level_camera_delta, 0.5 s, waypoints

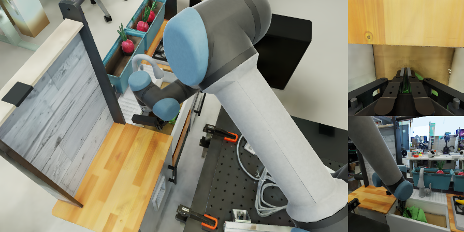R -62 916 553, 18 98 -2, -94 18 30, 4. Camera 1227, 0 83 55, 100 0 0

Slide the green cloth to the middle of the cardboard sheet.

R503500506502500500501
